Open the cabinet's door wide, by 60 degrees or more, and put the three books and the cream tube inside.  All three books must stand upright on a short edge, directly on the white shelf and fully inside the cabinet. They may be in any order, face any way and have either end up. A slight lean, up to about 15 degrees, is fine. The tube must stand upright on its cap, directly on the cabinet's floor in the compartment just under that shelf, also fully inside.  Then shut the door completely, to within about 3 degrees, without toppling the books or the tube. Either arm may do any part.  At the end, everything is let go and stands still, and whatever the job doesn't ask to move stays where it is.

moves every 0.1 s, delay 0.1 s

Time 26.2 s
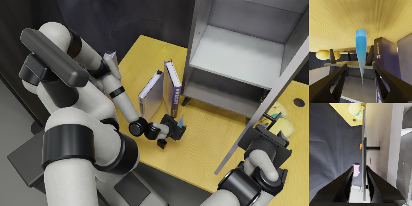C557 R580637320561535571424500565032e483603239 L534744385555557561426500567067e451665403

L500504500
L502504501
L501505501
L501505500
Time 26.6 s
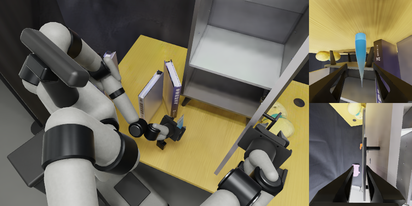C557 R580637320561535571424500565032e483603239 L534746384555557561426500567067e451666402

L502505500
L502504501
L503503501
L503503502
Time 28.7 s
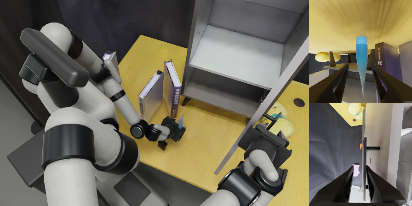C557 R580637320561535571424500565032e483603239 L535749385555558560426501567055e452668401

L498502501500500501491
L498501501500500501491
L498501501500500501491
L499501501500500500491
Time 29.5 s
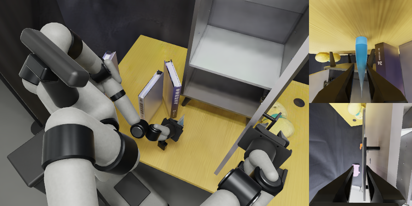C557 R580637320561535571424500565032e483603239 L535749385555558560426501567027e452668401

L499501500500500500491
L499500500500500500491
L500500500500500500495
L500500500500500500495
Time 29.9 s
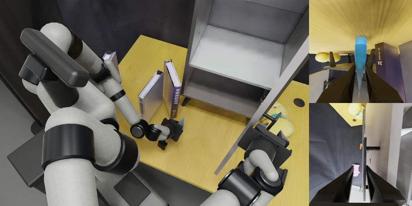C557 R580637320561535571424500565032e483603239 L535749385555558560426501567023e452668401

L501494501500500500495
L502488501500500500505
L502484503
L503483502
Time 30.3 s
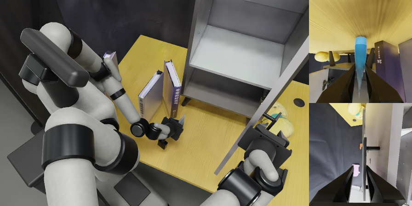C557 R580637320561535571424500565032e483603239 L536745386555558560426501567023e452666402

L502490502
L505492503
L507491504500499501500
L510487504
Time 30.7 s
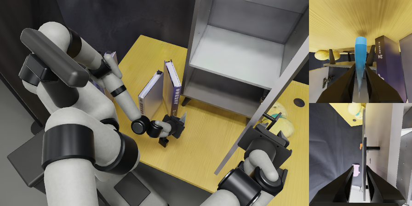C557 R580637320561535571424500565032e483603239 L537743387554558560426500567023e453664404

L513485505500498499500
L512486505
L510490502
L512488501
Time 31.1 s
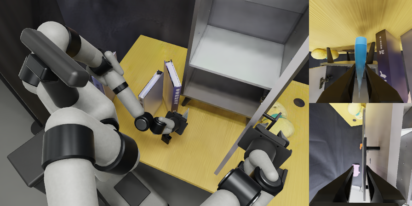C557 R580637320561535571424500565032e483603239 L540739390553558562424500565023e454662405

L513488501500499499500
L515485502
L515485501
L510489501
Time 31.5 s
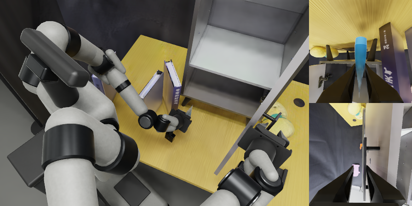C557 R580637320561535571424500565032e483603239 L544736391553558562424500565023e455660405

L506493499
L504496497
L503497497
L503496497
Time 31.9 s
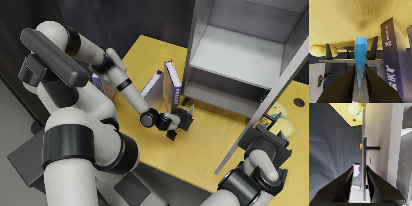C557 R580637320561535571424500565032e483603239 L545735391553558562424500565023e456659405

L503497498
L502498500
hold
hold
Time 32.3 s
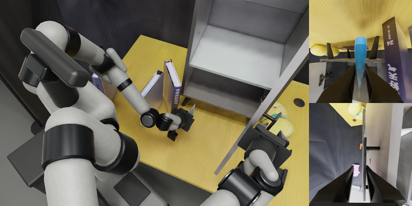C557 R580637320561535571424500565032e483603239 L546734390553558562424501565023e456659405

hold
L503496502500499501500
L507491503
L511486503
L512486501499499499500
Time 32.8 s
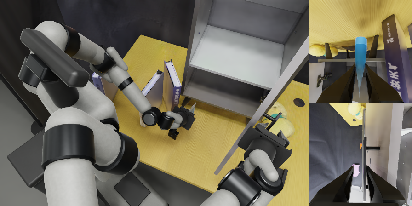C557 R580637320561535571424500565032e483603239 L548731392552558563423500564023e457658405

L510489502
L510489501
L510488502
L511488502
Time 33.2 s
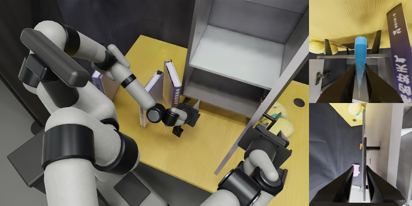C557 R580637320561535571424500565032e483603239 L551727393551559563422500563023e459656406

L511488502
L511488502
L511488502
L508492500
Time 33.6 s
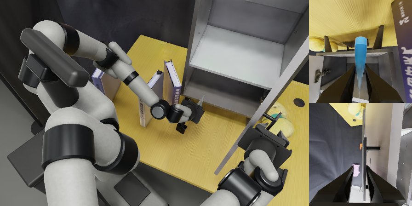C557 R580637320561535571424500565032e483603239 L555723395550558564422500562023e460653406

L508493500500503500500
L509493501500504500500
L512488504500503499500
L511488505
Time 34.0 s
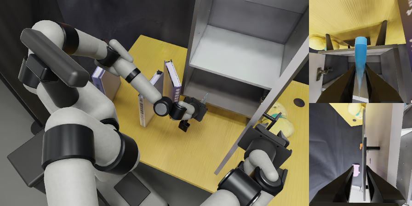C557 R580637320561535571424500565032e483603239 L559720396552558562424500565023e462651406

L511490504500503499500
L512490503500503499500
L508494502
L508495503500502500500
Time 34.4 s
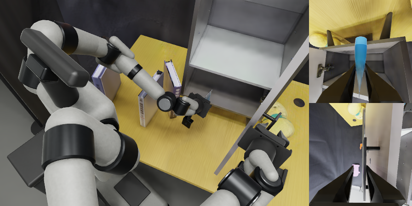C557 R580637320561535571424500565032e483603239 L562716397555558561426500567023e463649407

L510496505
L512494510500502499500
L513493510
L512495509501502500500
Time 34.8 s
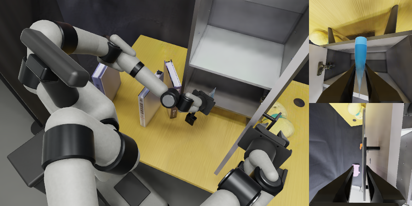C557 R580637320561535571424500565032e483603239 L566714399556558559427501569023e464647407

L512495509
L512496509500502500500
L511499510
L510501512
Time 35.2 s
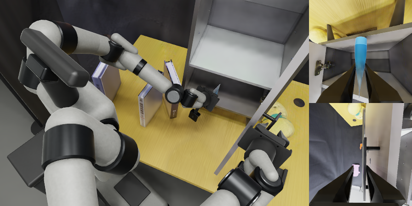C557 R580637320561535571424500565032e483603239 L571712402557558558429500570023e466646406

L510501512
L511500510
L511501510
L507502506
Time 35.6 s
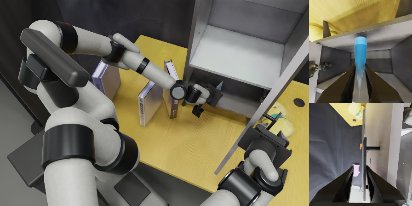C557 R580637320561535571424500565032e483603239 L575712407557558558429500570023e468646405

L506502505
L507502506
L509502509
L508503508
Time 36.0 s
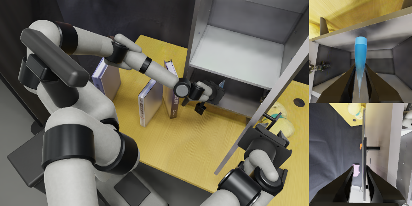C557 R580637320561535571424500565032e483603239 L578712410557558558429500570023e470645403

L507502506
L506502505
L505502505
L505502504
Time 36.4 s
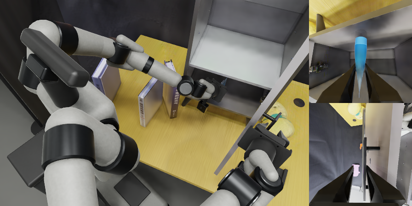C557 R580637320561535571424500565032e483603239 L580712413557558558429500570023e472645402

L505502504
L505502504
L503502502
L502504501e500506499
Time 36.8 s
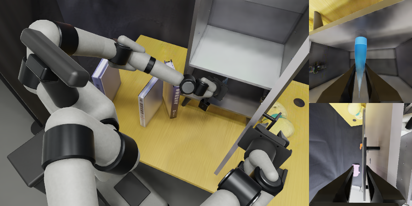C557 R580637320561535571424500565032e483603239 L582712414557558558429500570023e473646400

L502505501
L501507502
L501508502
L502506502
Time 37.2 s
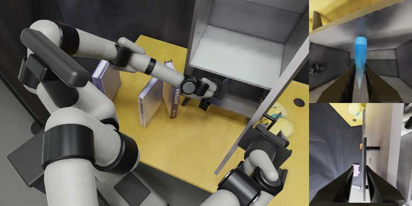C557 R580637320561535571424500565032e483603239 L583713415557558558429500570023e473647399

L502506501
L502506501
L502506502
L502506502
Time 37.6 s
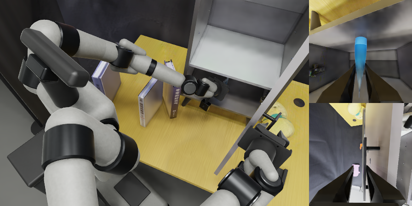C557 R580637320561535571424500565032e483603239 L584715416557558558429500570023e474647398

L502505501
L501503500
L500503499
L500503499
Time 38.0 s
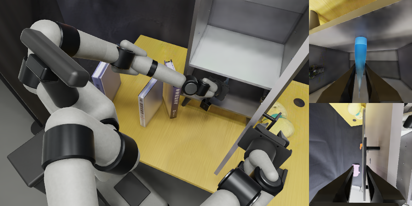C557 R580637320561535571424500565032e483603239 L584715416557558558429500570023e475648397

L499503500
L499503500
L499502500
L499502500
L499502501
L499502501
L499502501
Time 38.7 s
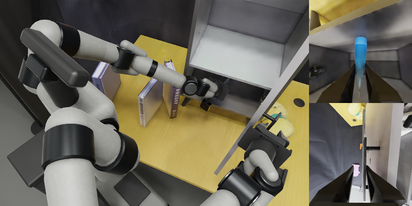C557 R580637320561535571424500565032e483603239 L585715416558558558429501571024e475648397

L499502501
L499502500
L499502500
L499502500500500500539
L499502500500500500539
L500499500500500500528
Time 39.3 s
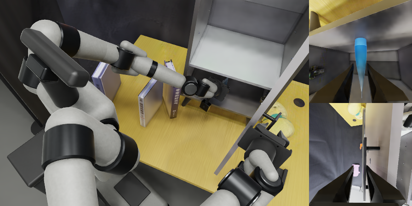C557 R580637320561535571424500565032e483603239 L584717416557558557429501570054e475648397

L502496500501500499508
L502496500
L501497500
L501497501
L497497496
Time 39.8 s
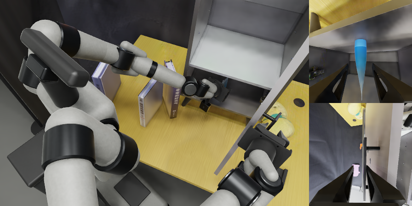C557 R580637320561535571424500565032e483603239 L584717416557558558429501570061e474648397

L492498491
L489500488
L487501491
L489501495
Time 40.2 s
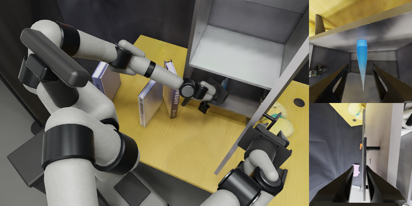C557 R580637320561535571424500565032e483603239 L581716412558557558429501570061e472649399

L490501493
L489501491
L488500489
L488500490
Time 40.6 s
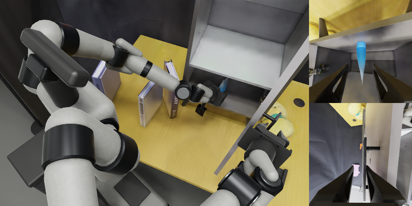C557 R580637320561535571424500565032e483603239 L578715408558557558429501570061e469649402

L488500491
L489501492
L491501490
L492501489
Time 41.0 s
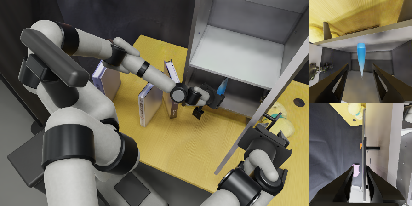C557 R580637320561535571424500565032e483603239 L574715405558557558429500570061e467649404

L493501487
L494501488500500500500
L494501490
L494501491501499500500
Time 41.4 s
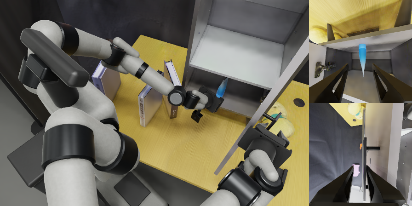C557 R580637320561535571424500565032e483603239 L572714400558557558429500570061e467649404

L495501492
L496502492
L499501490
L500501491500500499500
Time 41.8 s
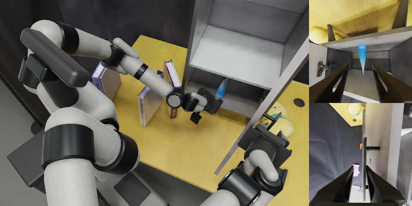C557 R580637320561535571424500565032e483603239 L571714399557556560428499569061e466650404

L500501491
L501502489
L501501490501500500500
L501501490
